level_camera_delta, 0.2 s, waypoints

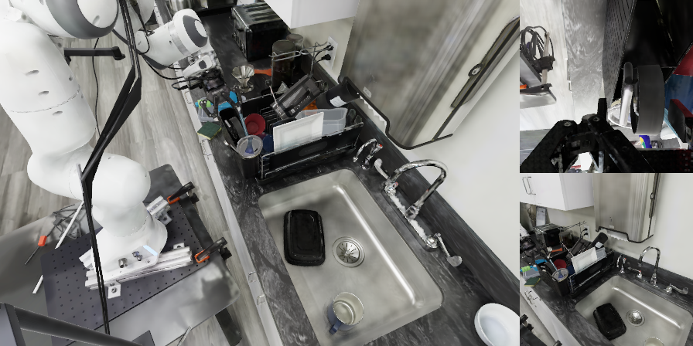R -100 640 703, 38 75 -54, 89 -12 45, 60. Camera 841, 0 80 60, 100 0 0

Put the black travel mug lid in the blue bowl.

R502508501502500501499
